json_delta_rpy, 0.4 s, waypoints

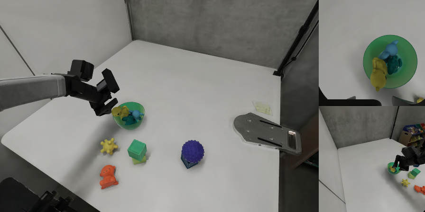R 551 144 162, 61 -11 -78, -54 -78 -32, 67. Camera 224 -302 668, 61 33 -72, 45 -89 -3

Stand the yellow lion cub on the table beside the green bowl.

{"arm": {"position": {"x": -2.8, "y": -2.4, "z": -16.0}, "rotation": {"roll": -0.8, "pitch": 1.6, "yaw": 0.0}, "grip": 0.92}}
